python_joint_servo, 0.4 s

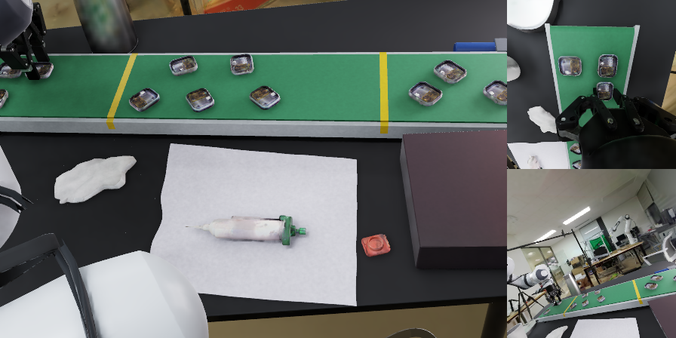R joints 35 59 -13 -64 14 121 112, 686 344 65, -1 0 -100, 100 -3 -1, 44. Camera -123 -204 748, 63 14 -76, 9 -99 -11
arm.servo_j([0.604, 1.028, -0.223, -1.112, 0.237, 2.116, 1.952])
arm.gripper.move(0.044)

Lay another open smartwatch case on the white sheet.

arm.servo_j([0.606, 1.017, -0.222, -1.132, 0.240, 2.132, 1.949])
arm.gripper.move(0.054)
